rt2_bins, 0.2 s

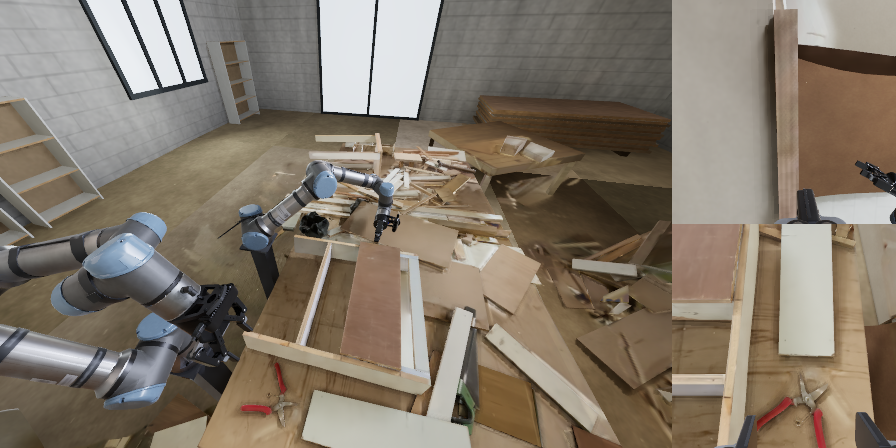R 367 -369 385, 44 1 -90, 1 -100 -1, 63. L 662 293 141, -10 -99 -2, 3 -2 100, 0. Camera 623 -551 929, -15 75 -64, 98 19 0

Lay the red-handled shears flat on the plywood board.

0 123 121 88 127 143 126 165 124 140 145 145 126 131 255
